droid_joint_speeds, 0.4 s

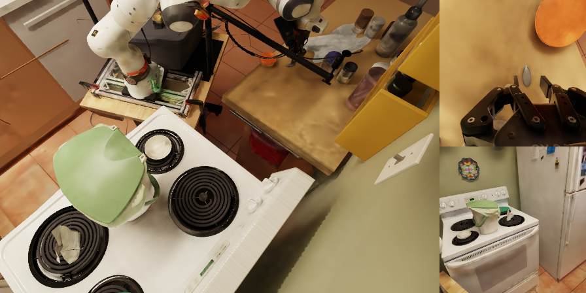R joints 77 44 43 -82 -35 114 9, 677 227 45, 0 -3 -100, -46 89 -3, 43. Camera 572 -672 826, -11 44 -89, 97 26 1

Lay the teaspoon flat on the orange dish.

[0.01, 0.01, -0.01, 0.02, 0.00, 0.01, 0.03, 0.52]
